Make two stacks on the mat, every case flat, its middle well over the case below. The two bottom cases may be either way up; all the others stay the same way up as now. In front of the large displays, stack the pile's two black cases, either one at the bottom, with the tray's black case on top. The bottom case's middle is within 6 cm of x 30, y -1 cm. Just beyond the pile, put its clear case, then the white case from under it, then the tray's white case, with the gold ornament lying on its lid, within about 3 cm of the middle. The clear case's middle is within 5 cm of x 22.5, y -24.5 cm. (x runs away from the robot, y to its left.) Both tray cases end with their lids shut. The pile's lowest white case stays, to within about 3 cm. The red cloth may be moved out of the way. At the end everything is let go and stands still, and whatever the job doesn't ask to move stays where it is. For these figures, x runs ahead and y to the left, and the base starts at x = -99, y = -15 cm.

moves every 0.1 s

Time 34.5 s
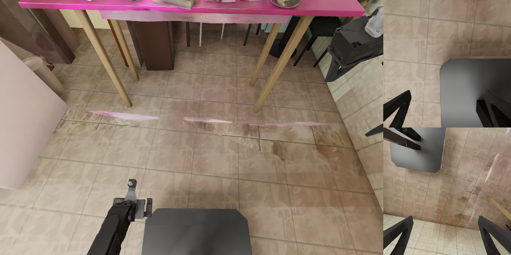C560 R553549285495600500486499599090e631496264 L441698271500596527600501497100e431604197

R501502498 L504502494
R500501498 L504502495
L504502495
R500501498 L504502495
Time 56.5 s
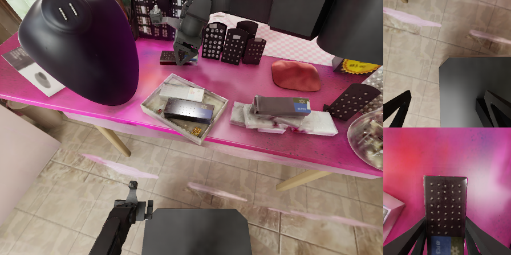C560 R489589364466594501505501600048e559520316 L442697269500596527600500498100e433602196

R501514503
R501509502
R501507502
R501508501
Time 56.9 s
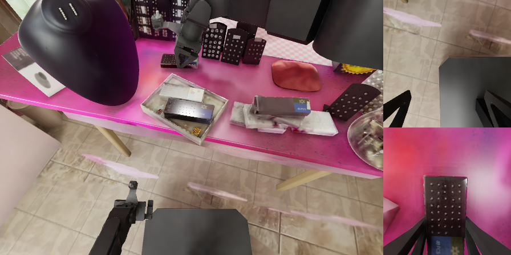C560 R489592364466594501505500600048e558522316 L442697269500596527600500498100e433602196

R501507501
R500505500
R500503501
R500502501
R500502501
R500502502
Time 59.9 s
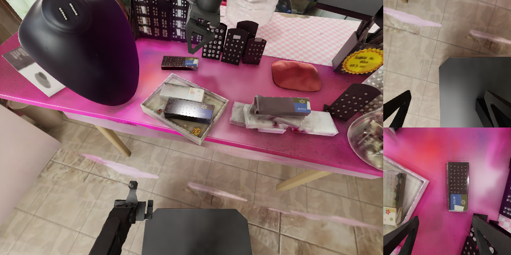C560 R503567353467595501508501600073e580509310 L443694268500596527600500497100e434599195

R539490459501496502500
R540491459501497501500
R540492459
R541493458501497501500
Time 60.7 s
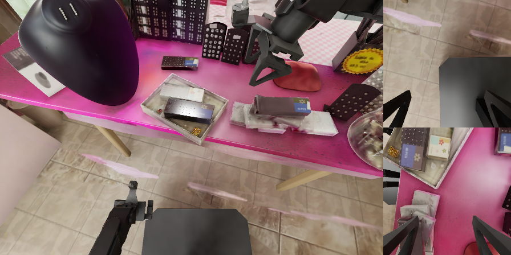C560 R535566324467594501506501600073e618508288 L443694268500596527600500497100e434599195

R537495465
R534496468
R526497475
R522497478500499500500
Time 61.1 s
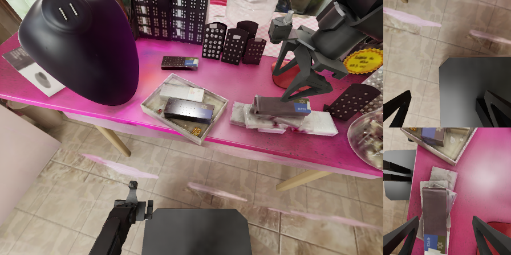C560 R548565313467594501505501600073e629507275 L443694268500596527600500497100e434599195

R515497485
R511498489
R506498494
R503498496
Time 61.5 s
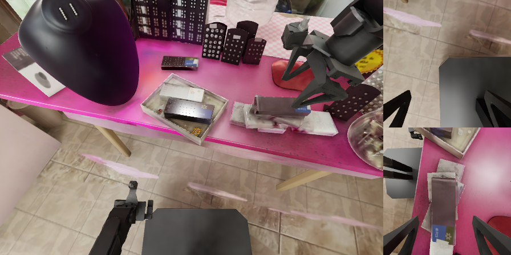C560 R551565310467594501505501600073e632507271 L443694268500596527600500497100e434599195

R501498498
R501498498
R501498498
R501498499
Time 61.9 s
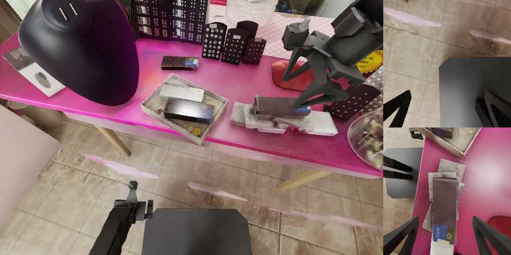C560 R551565309467594501504501600073e633507271 L443694268500596527600500497100e434599195

hold
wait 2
R501506500500500501496
R500514500
R502520500
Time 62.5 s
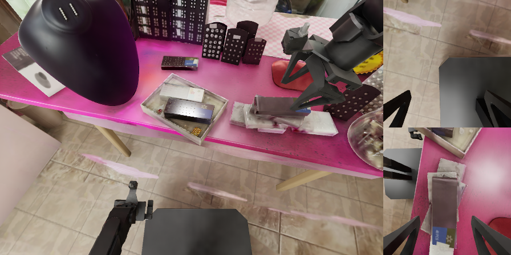C560 R551567309466594501504500600070e633508270 L443694268500596527600500497100e434599195

R502518499
R502515500
R502513500
R502512501
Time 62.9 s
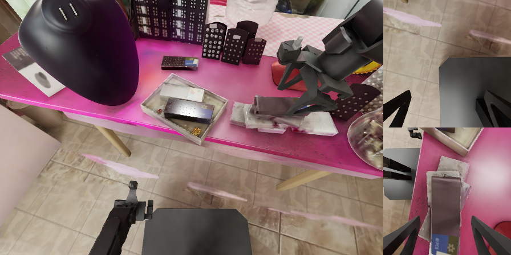C560 R551571309465594501503500600070e633510271 L443694268500596527600500497100e434599195

R502510501
R502511501
R502512500
R502513500
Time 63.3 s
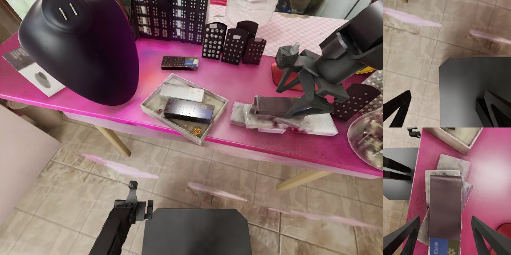C560 R551574309465594502504500600070e633511271 L443694268500596527600500497100e434599195

R502510500
R502507501
R501505501
R501505501
R501505501
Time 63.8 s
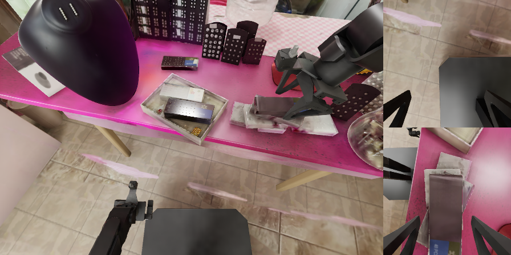C560 R551575309465594501504500600070e633512271 L443694268500596527600500497100e434599195

R501505501
R501504501
R500502500
hold
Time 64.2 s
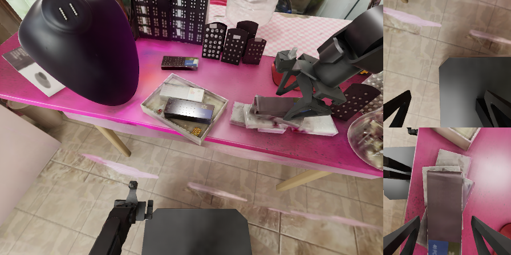C560 R552576309466594501505501600070e633512271 L443694268500596527600500497100e434599195

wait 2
R499500500500499500494
R499500500500499500494
R500500500500500500488
R500500500500500500488
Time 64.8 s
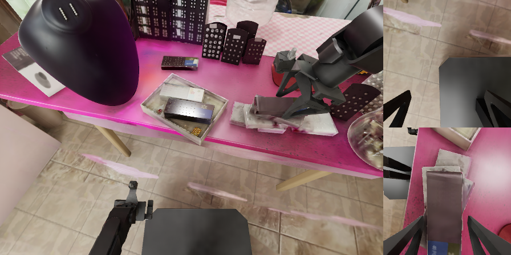C560 R552576309466594501504501600056e633512271 L443694268500596527600500497100e434599195

R500499500500500500488
R500499500500500500488
R500499500500500500488
R500499500500500500488
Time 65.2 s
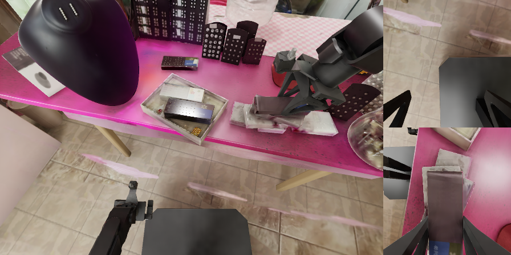C560 R552576309466594501504501600042e633512271 L443694268500596527600500497100e434599195

R500499500500500500488
R500499500500500500494
R500499500500500500494
R500492500500500500494
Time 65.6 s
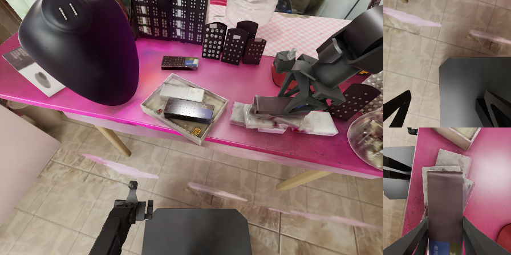C560 R552576309466594501504501600042e632512271 L443694268500596527600500497100e434599195

R499484500500500500504
R492478505
R486474513
R471482524
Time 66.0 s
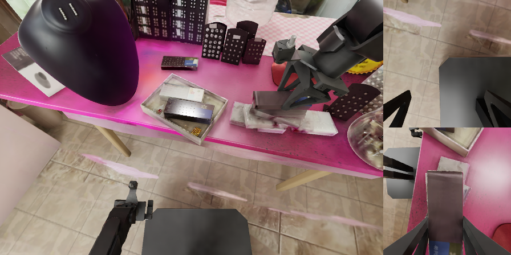C560 R547575313467594498503503600042e628513278 L442697269500596527600500498100e433602197

R462490534
R455494540
R455495542502501501500
R455496545502502501500e458508537
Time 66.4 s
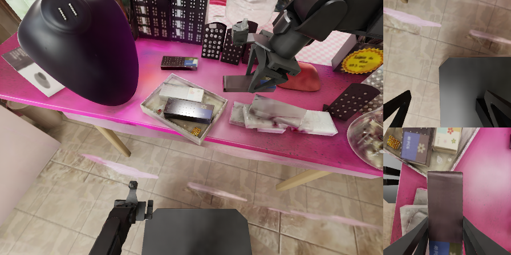C560 R530575326467595499502502600042e614515293 L442697269500596527600500498100e433602196

R455496545e456509534
R453496545501503502500
R456502543500503501500
R456501543
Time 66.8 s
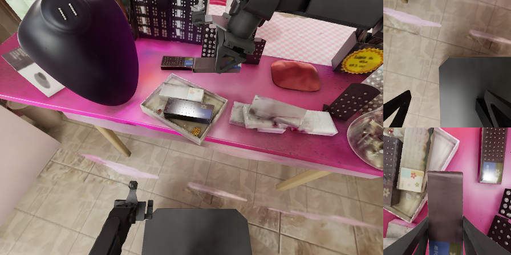C560 R512575342467594500503501600042e595517306 L442697269500596527600500498100e433602196

R457501544500503501500
R458501544501503501500
R459501544501503501500
R467506538501503500500
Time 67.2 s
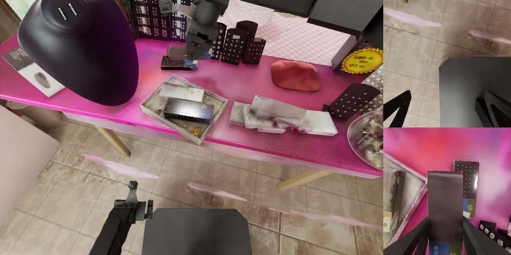C560 R495577357467594501503500600042e574518314 L442697269500596527600500498100e433602196

R473511534500504500500e454510508
R486519523500504500500e470515504
R491525515499504502500
R498520506
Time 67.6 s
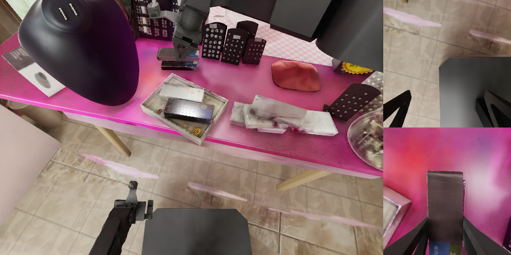C560 R491582362467594502506500600042e564519313 L443694268500596527600500497100e434599195

R502514506
R500507502
R499506500
R499505499
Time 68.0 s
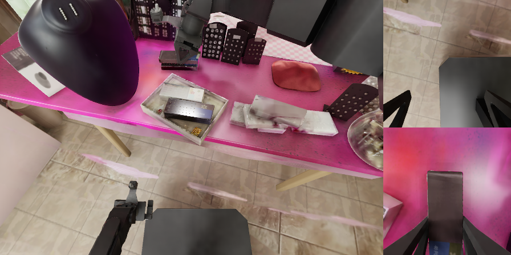C560 R492585363466594502507500600042e563521313 L443694268500596527600500497100e434599195

R499505500
R500504500
R500502500
hold
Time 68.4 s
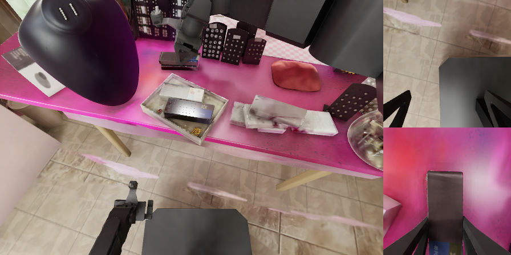C560 R492586363466594502507500600042e562521313 L443694268500596527600500497100e434599195

hold
hold
R500500500500500500527
R499500499500500500527
R499500499500500500518
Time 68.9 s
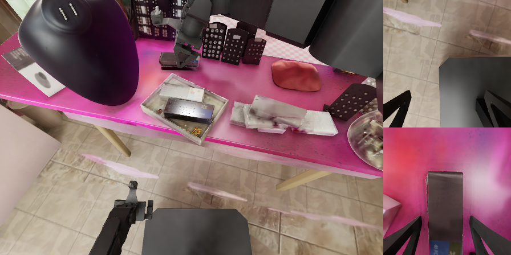C560 R492586363466594502507500600066e562522313 L443694268500596527600500497100e434599195

hold
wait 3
R500493500
R500487500
R499473499
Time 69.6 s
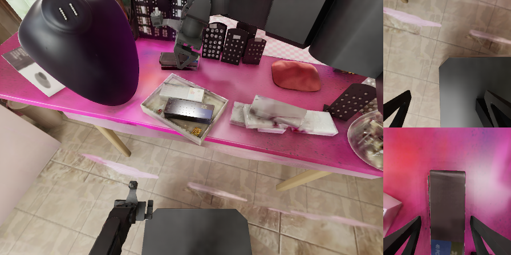C560 R492586362468595501506501600067e563521313 L443694268500596527600500497100e434599195

R498462499
R501456494502501502500
R508460489502503502500
R514476471500501501500
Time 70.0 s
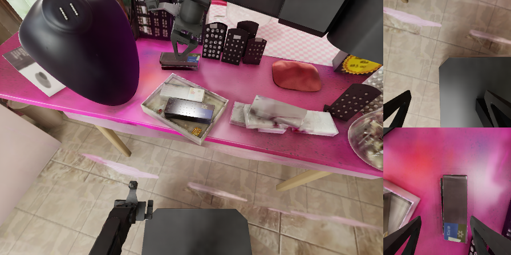C560 R492575358469595502510501599067e569517313 L443694268500596527600500497100e434599195

R514486460500501500500
R514489446500501500500
R515491438500502500500
R516493434499501499500
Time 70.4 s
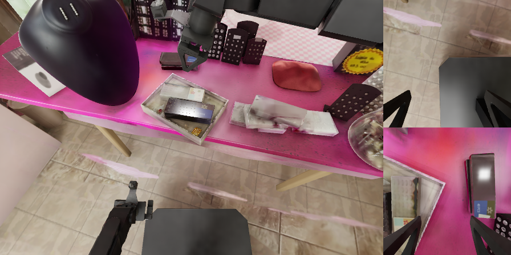C560 R499572341472596506518499598067e584517309 L443694268500596527600500497100e434599195

R516497433498500499500
R515497439499500499500
R516498445499500499500
R514499455499500499500e516487493
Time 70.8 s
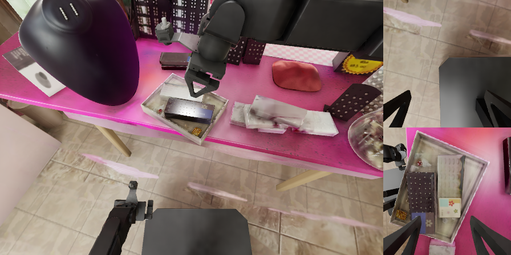C560 R503572320473596505522501598067e593518306 L443694268500596527600500497100e434599195

R513500463e512484495
R513498475
R509493485501500500500
R507496493
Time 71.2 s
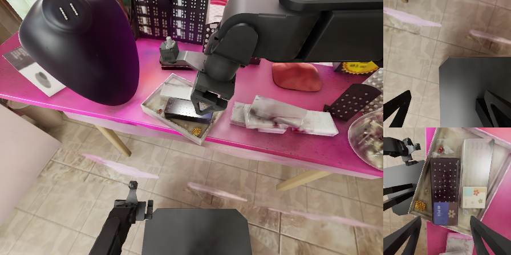C560 R506573310475597504521501598067e596515304 L443694268500596527600500497100e434599195

R505497497e503489499
R504498501e502489499
R505497502
R504496501
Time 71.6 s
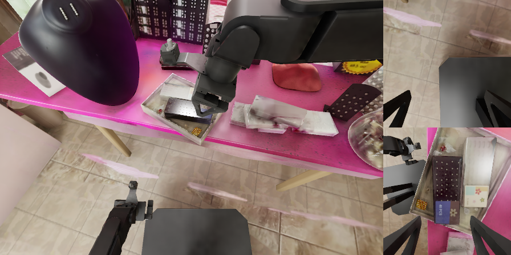C560 R506573310475597505521501598067e596514304 L443694268500596527600500497100e434599195

R504497501
R503497501
R502498501
hold
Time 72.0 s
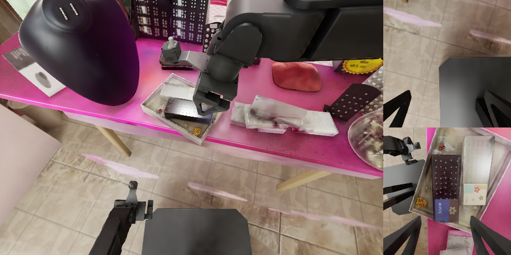C560 R507572310475597505522501598067e596513304 L443694268500596527600500497100e434599195

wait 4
R500503500500500500494
R500505500500500500494
R501508501500500499495
R500508501e497496501
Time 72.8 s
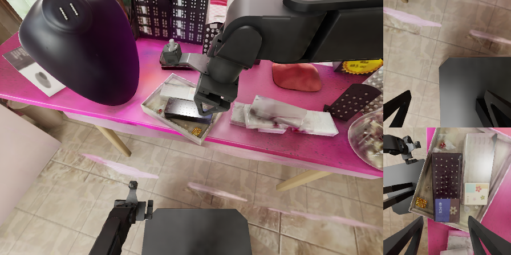C560 R507574309475597504521501598061e596513304 L443694268500596527600500497100e434599195

R500508502e497495501
R501508502
R498506502
R499508503
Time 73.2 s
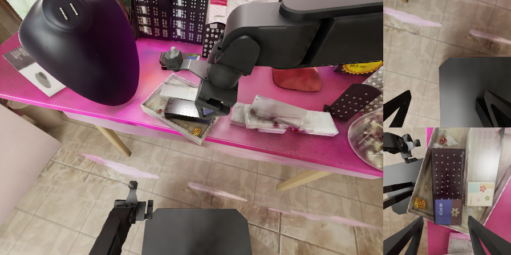C560 R508576309476597504521501598061e596512304 L443694268500596527600500497100e434599195

R498510503
R499510504501501500500
R499511502
R499510501
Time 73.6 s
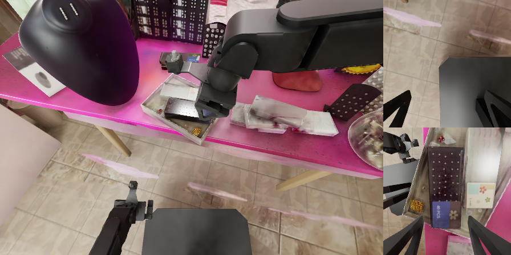C560 R508578310475597505522500598061e596513304 L443694268500596527600500497100e434599195

R498509502
R498510502
R499512502
R499513501
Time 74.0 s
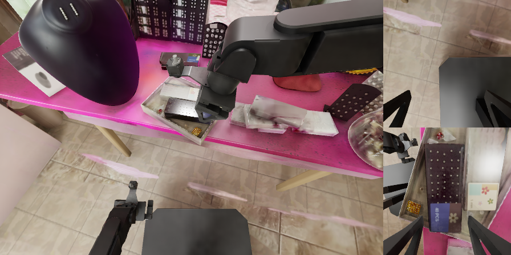C560 R508581310475597505522500598061e596515305 L443694268500596527600500497100e434599195

R499512501
R498509501
R498509502
R498510502
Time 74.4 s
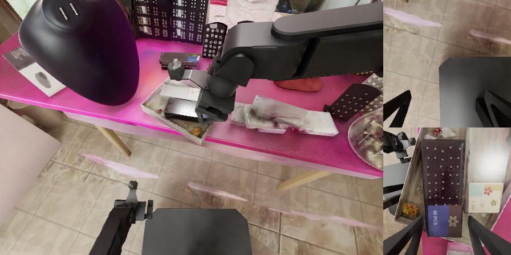C560 R508583310475597506522500597061e595516305 L443694268500596527600500497100e434599195

R499510502
R499507501
R498505502
R498504502
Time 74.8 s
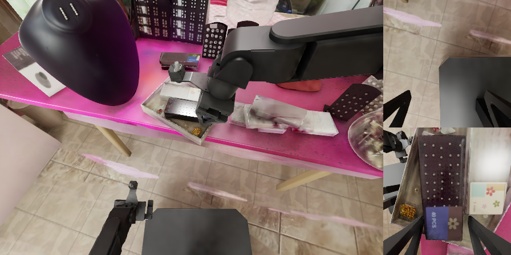C560 R508584310476597506523500597061e595517305 L443694268500596527600500497100e434599195

R498504501
R498503500
R498501500
R498500500
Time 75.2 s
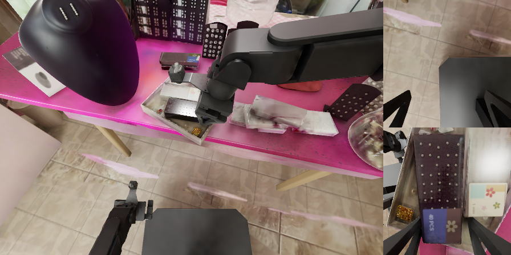C560 R508585311476597506523500597061e595517305 L443694268500596527600500497100e434599195

hold
hold
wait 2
R500499500500501500491
R500499500500501500491
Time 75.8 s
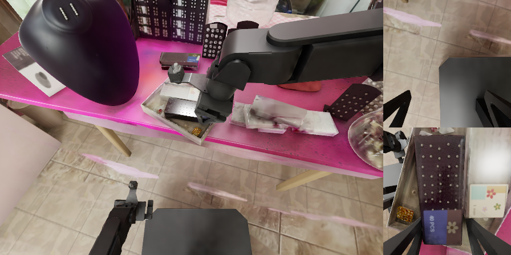C560 R508585311476597506523500597054e595518305 L443694268500596527600500497100e434599195

R499499499500500500482
R499499499500499500482
R499499499500500500482
R500499500500501500491
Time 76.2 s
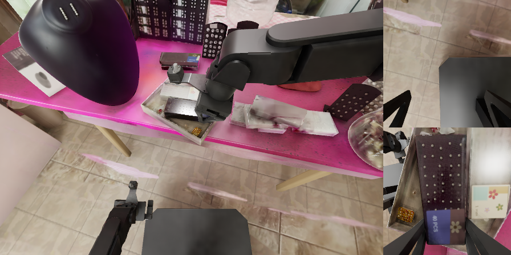C560 R508585311476597506523500597046e595518305 L443694268500596527600500497100e434599195

R500499499500500501491
R500492500500500500491
R501484500
R499471502
